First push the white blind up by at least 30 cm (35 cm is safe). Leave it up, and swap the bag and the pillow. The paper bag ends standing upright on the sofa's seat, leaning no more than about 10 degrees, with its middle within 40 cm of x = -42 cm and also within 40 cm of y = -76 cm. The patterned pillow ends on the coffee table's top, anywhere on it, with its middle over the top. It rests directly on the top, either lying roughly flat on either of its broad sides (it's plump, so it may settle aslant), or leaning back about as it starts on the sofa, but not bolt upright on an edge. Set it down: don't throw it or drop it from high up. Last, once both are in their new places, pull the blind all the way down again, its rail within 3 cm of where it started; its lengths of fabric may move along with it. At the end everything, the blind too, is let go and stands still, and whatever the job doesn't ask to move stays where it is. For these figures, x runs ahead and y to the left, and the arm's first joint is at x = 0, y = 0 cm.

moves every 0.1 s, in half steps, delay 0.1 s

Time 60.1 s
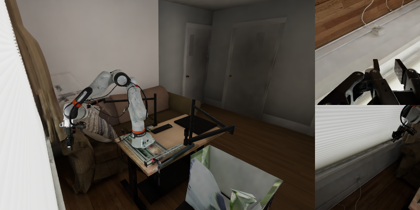C519 R336679486506589454527454415031e424553543

R426548502468518506500
R425546498464522507500
R425546500460526509500
R424548504457528510500
R430544505455528510500
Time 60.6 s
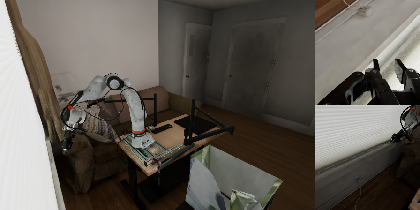C519 R324688488495576436515437424031e413559542

R436538504453528509500
R440532503453528511500
R442528503455530514500
R447524502455532514500
R451520503457532514500
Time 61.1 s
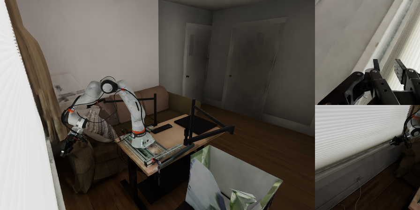C519 R315696491476555420504419442031e402566545

R455516502459534515500
R458514504459536513500
R462512505461536513500
R468510506461538513500
R479504504473528511500
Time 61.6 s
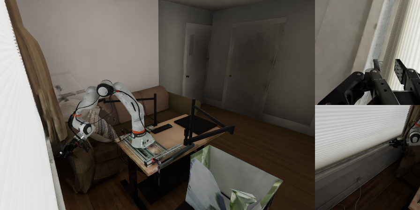C519 R307700491453530417499406467031e393574548

R482502507474530509500
R482496507472532509500
R487492506478526508500
R488496508476530510500
R486496510474534509500
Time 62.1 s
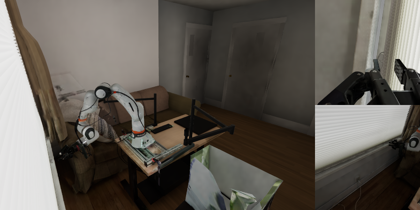C519 R304701492439517423497402481031e389580550

R486494510470542510500
R488498510468544508500
R492498511478532506500
R496498509489520506500
R496494511495510505500
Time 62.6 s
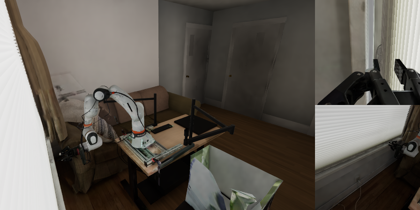C519 R302702492423502436498400499031e385585550

R496488511497508506500
R496488509499506504500
R499490506499504504500
R502492502
R504494503
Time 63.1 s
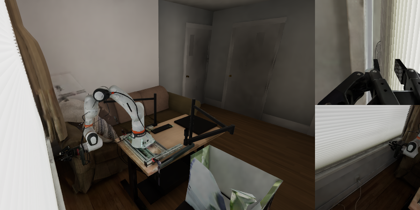C519 R301701493421501438499400500031e385586551

R504498503
hold
hold
hold
hold
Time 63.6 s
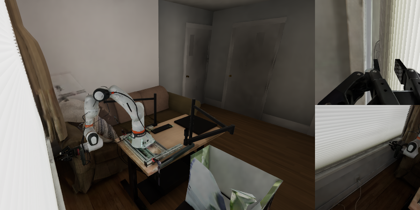C519 R301701494421500439500400500031e384586551

hold
R488506490
R479514484
R475518481
R470520476
R468524476e482530511
R470526474e483530513
R473524481
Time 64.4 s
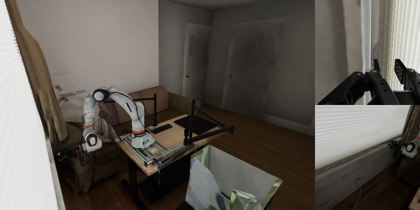C519 R299700491421498439501400501031e384587551

R472524487
R474524487
R473522483
R473522481e486524518
R478522486e488522518
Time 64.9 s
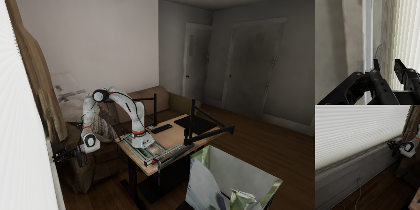C519 R296701489420498439501400501031e383589553

R481520490
R487522493
R491522494
R492520490503496496500
R492520490503496496500
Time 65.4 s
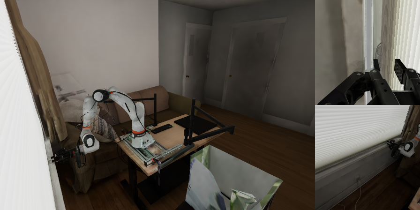C519 R295701489420499440501400501031e382590554

R493516493
R495512495
R498510500
R500510500
R502510500
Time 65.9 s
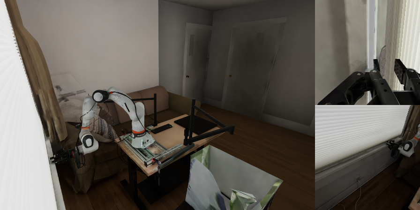C519 R293702487421499439501400500031e381591555

R504510501
R504510501
R504510501
R504510501
R504510501
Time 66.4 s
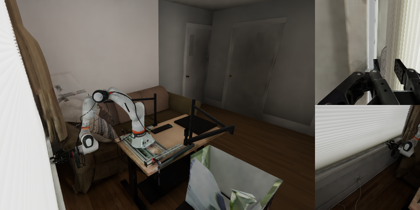C519 R293702487421499439501400500031e381591555

R504510501
R504504503500500498470
R504500503500500498470
R504482503500500498473
R502460502500500502483
R502430502500500502490e527450519
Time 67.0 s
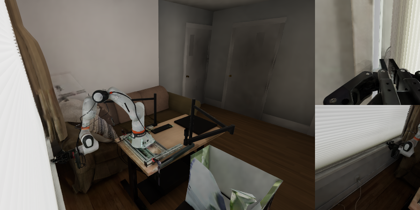C519 R293703487421501439499400500009e382591555

R503410505500500502492e539430522
R505372505500500502493
R509338508499500504495
R509350508497500506500
R510328510495502505500
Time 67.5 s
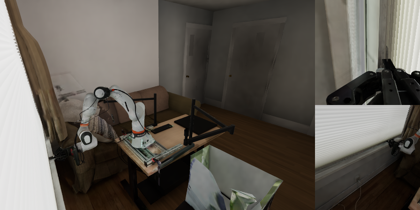C519 R293695486421503438497400498002e385585558

R512316510495502505500
R512344510495502505500
R512330512495502505499
R514318513493504505499
R514346513493504507499
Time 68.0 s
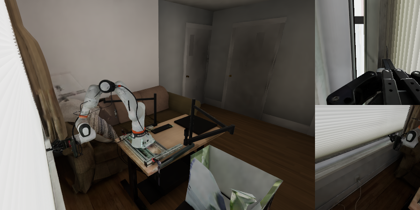C519 R292676486422504438497400497002e395571557

R514330513493504507499
R514320513493504507499
R514348513493504507499
R514330513493504507499
R514318513493504507499
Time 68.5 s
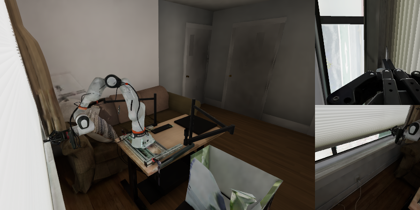C519 R292655486422505437497400497002e409559555

R514346513493504507499
R516330513492504509499
R516320513492504509499
R516350513492504509499
R514334513492504509499
